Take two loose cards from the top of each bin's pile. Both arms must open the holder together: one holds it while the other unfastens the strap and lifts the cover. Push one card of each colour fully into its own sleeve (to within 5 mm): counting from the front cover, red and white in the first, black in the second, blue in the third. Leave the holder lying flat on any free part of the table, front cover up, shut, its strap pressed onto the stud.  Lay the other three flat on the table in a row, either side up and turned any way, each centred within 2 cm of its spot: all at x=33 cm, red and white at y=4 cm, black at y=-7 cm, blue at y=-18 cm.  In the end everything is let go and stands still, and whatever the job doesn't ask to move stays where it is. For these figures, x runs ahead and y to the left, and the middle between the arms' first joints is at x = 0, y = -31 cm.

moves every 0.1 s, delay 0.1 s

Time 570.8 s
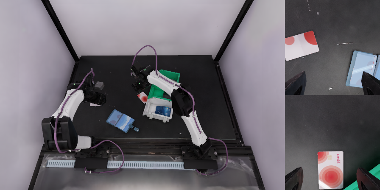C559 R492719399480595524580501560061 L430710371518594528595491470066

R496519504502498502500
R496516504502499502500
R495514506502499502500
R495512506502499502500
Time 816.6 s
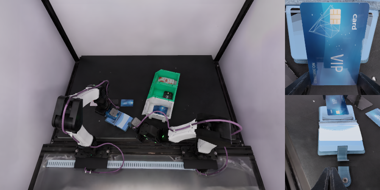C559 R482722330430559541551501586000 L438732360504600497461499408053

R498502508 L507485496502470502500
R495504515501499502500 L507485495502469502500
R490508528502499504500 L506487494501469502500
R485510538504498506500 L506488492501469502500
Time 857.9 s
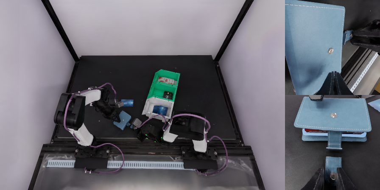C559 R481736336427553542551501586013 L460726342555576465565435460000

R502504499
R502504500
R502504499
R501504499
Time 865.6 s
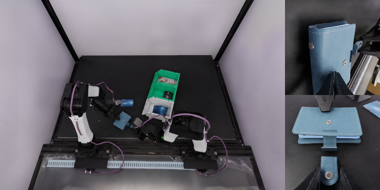C559 R482735337427551545552501585020 L458733348567564462555423468000

R502502498499500499495 L497507495500503503500
R502502498500500499495 L497506495500503503500
R502502498500500499495 L497507495500503503500
R503502499500500499508 L497507495500503503500
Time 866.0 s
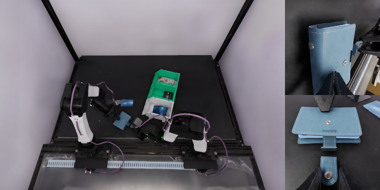C559 R482735337427551545552501585019 L458733348567564462555423468000

R503502500 L497507495500503503500
R503502499 L497507495500503503500
R502502499 L496507495500503503500
R502502499 L496507495500503503500
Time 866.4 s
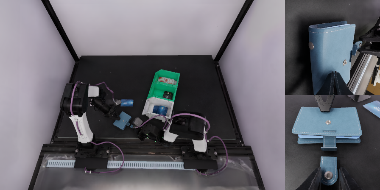C559 R482735337427551545552501585020 L459733348568563462555422468000

R502502500 L496507495500503504500
R502502500 L496507495501503504500
R501502500 L496507495501503504500
R501502500 L496507496501503504500
R501502499 L496507496501503504500
R501502500 L496507496501503504500
R501502500 L496507496501503504500
R501502500 L496507496501503504500
R501502499 L496507496501503504500
R501502499 L496507496501503504500
R501502500 L496507496501503504500
R501502500 L496507496501503504500
R501502500 L496507496501503504500
R501502500 L496507496501503504500
R501502500 L496507495501503504500
R501496500499499499500 L496507496501503504500
R500490500499498499500 L496507496501503504500
R499485500 L496507496501503504500
R496480501 L496506497501503504500
R492475503 L495506498501504504500
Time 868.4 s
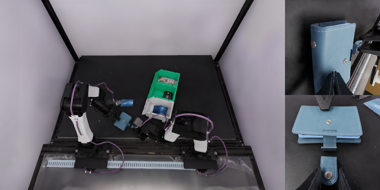C559 R483735336428555542551501586020 L459733347568562462554421470000

R488472505502498503500 L495506499502503504500
R484469507502499504500 L495506500502503504500
R481466509503499506500 L495506500502503504500
R477465512503499506500 L495506500502503504500
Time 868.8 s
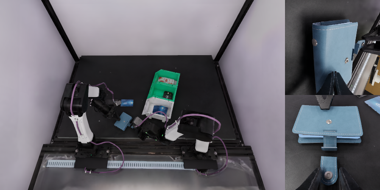C559 R484734336430559540550500586020 L459732347568562461554421470000

R473464514503500507500 L495506500502503504500
R468463517504500508500 L496506500502503504500
R464460519504500509500 L496506500502503504500
R459461521504500510500 L496506500502503504500
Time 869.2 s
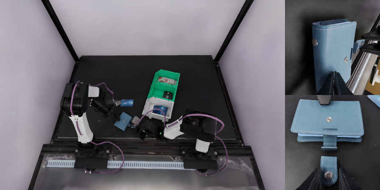C559 R483735336435566538550499587020 L459733347568562461554422469000

R455460524505500512500 L496506500502503504500
R451460526506501514500 L495506500502503504500
R448461528506501516500 L495506500502503504500
R453460525507501517500 L496506501502502504500
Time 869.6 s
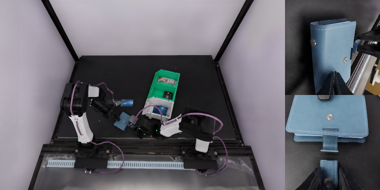C559 R480736338439571535549499587020 L458733347568562461554422469000

R455462524507501518500 L496506501502502504500
R458463522507501518500 L497506501502502503500
R456465523507501518500 L497506501502502503500
R457465523507501518500 L497506500502502503500
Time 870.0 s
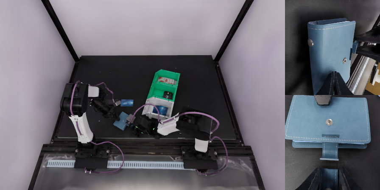C559 R478736339440572535549499587020 L458733347568562461554422469000

R459467522507501517500 L497506501502502503500
R500500500500500500500 L497506501502502503500
R500500500 L497506501502502503500
L497506501502502503500
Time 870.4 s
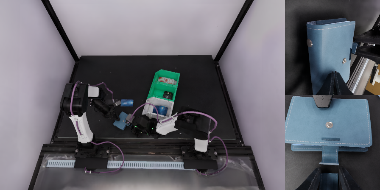C559 R478737340440572535549499587020 L458733347568563461554422469000

L497506501502502503500
R500499500500500500514 L497506501502502503500
R500499500500500501514 L497506501502502503500
R499498501501500501511 L497506500502502503500
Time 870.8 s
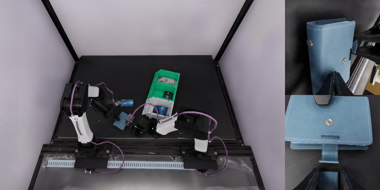C559 R478737340441573535550499587033 L458733347568563461554422469000

R497497500 L497506501502502503500
R497497500 L497506501502502503500
R497497500 L497506501502502503500
R498497500501500504500 L497506501502502503500
R498496499502500505500 L497506500502502503500
R500495498505500512500 L497506500502502503500
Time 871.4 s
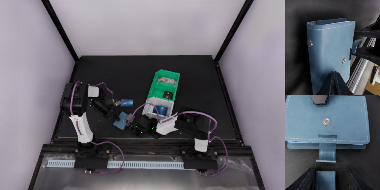C559 R479737340440572536550499587034 L458733347568563461554422469000

R501493497508500518500 L497506501502502503500
R503492495509501520500 L497506501502502503500
R502492495509501519500 L497506501502502503500
R497491498507501515500 L497506501502502503500
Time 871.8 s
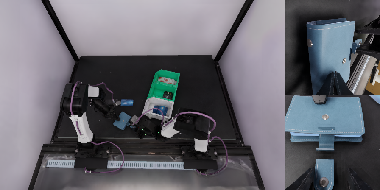C559 R482737338431560539550501587034 L458733347568563461554422469000

R497492498505501510500 L497506500502502503500
R499492498503501506500 L497506500502502503500
R500493497503501505500 L497506501502502503500
R501493497502501504500 L497506501502502503500
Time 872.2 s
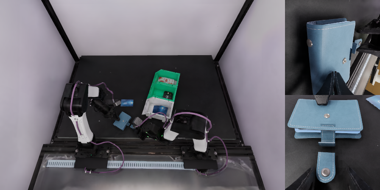C559 R483737337428555541550501587034 L458733347568563461554422469000

R501493497502501504500 L497506501502502503500
R499493499502501504500 L497506501502502503500
R498493500502501503500 L497506501502502503500
R496493500502501503500 L497506501502502503500
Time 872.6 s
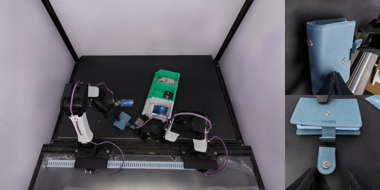C559 R485737336427554541550501587034 L458733347568563461554422469000

R496493501501501503500 L497506500502502503500
R496493501501501503500 L497506501502502503500
R496493501501501503500 L497506501502502503500
R496493501501501503500 L497506501502502503500
R496493501501501503500 L497506501502502503500
R496493501501501503500 L497506500502502503500
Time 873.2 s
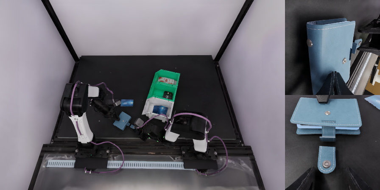C559 R485737336427554542550500587034 L458733347568563461554422469000

R496494502 L497506501502502503500
R496494502 L497506501502502503500
R496494502 L497506501502502503500
R496495501 L497506501502502503500
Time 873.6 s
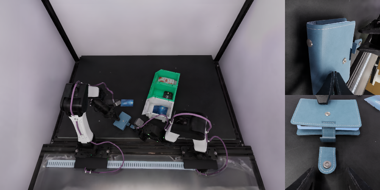C559 R484737336427554543551501586034 L458733347568563461554422469000

R497496501 L497506501502502503500
R498497501 L497506501502502503500
R498498500 L497506501502502503500
R498498500 L497506501502502503500
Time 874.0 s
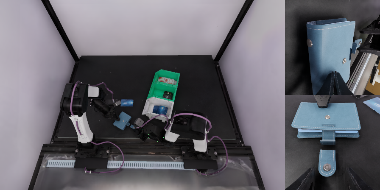C559 R484736336426552543551501586034 L458733347568563461554422469000

L497506501502502503500
L497506500502502503500
L497506501502502503500
L497506500502502503500
L497506501502502503500
L497506501502502503500
R498499500500499500495 L497506501502502503500
R497499500500499500495 L497506501502502503500
R496500500500499500492 L497506501502502503500
R496501499500499499495 L497506501502502503500
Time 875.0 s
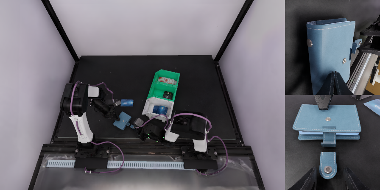C559 R483735336426552543551501586028 L458733347568563461554422469000

R498503499 L497506501502502503500
R500504498 L497506501502502503500
R502506498 L497506501502502503500
R502506499 L497506500502502503500
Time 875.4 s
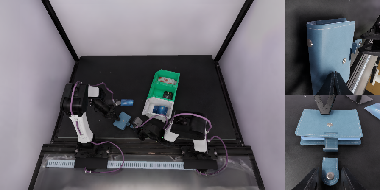C559 R482734336425551543550501586025 L458733347568563461554422469000

R503506499 L497506500502502503500
R502506499 L497506501502502503500
R502505499 L497506501502502503500
R501504499 L497506501502502503500
R501503499 L497506501502502503500
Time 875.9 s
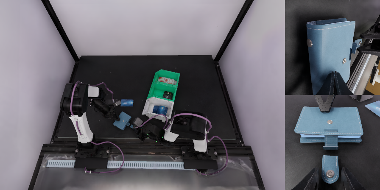C559 R482735336426552543550501586025 L458733347568563461554422469000

R501502500 L497506500502502503500
L497506501502502503500
L497506501502502503500
L497506501502502503500
L497506501502502503500
R500501500500500500495 L497506501502502503500
R500502500500500500495 L497506500502502503500
R500501500500500500495 L497506500502502503500
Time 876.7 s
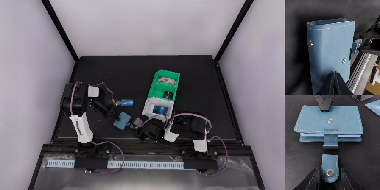C559 R483735337426552543551501586021 L458733347568563461554422469000

R500501499500499500495 L497506501502502503500
R500501499500499500495 L497506501502502503500
R500501499500499500495 L497506501502502503500
R500501499500499500509 L497506500502502503500
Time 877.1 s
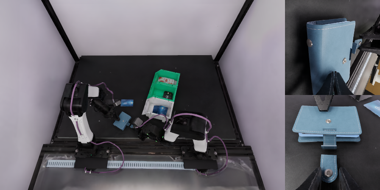C559 R483735337426552543551500586019 L458733347568563461554422469000

L497506501502502503500
L497506501502502503500
L497506501502502503500
L497506501502502503500
L497506501502502503500
L497506501502502503500
L497506501502502503500
L497506501502502503500
L497506501502502503500
L497506501502502503500
L497506501502502503500
R500497499 L497506501502502503500
R501494499 L497506501502502503500
R501490499 L497506501502502503500
R501487499 L497506501502502503500
R500483499 L497506500502502503500
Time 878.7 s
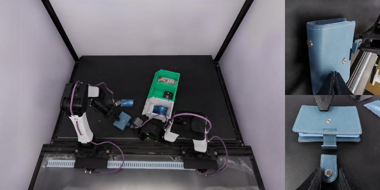C559 R483735337426553543550500586020 L458733347568563461554422469000

R499481500 L497506501502502503500
R500483501 L497506501502502503500
R500485501 L497506501502502503500
R500487502 L497506501502502504500
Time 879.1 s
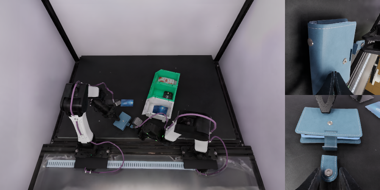C559 R483733336427554542549500587020 L458732347568562461554422470000

R500488502 L497506501502502504500
R500488502 L497506501502502503500
R500488502 L497506501502502503500
R500489502 L497506502502502503500
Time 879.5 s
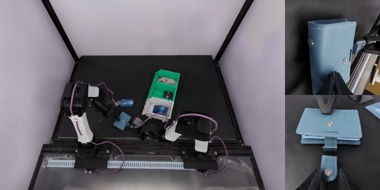C559 R483732336427554541549500587020 L458732347568562461554422470000

R500491502 L497506502502502504500
R499494502 L497507502503502504500
R499496502 L496507502503502504500
R499497502 L496507502503502504500
